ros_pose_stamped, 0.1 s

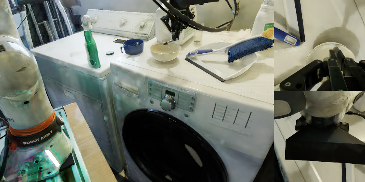R 554 53 123, 3 13 -99, -98 17 0, 10. Camera 91 -494 355, 37 74 -56, 87 -49 -7
pose: {position: {x: 0.5543, y: 0.0529, z: 0.1228}, orientation: {x: -0.642, y: 0.764, z: 0.042, w: 0.054}}
gripper: {position: 0.0100}

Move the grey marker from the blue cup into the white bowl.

pose: {position: {x: 0.5510, y: 0.0546, z: 0.0864}, orientation: {x: -0.642, y: 0.763, z: 0.045, w: 0.056}}
gripper: {position: 0.0001}
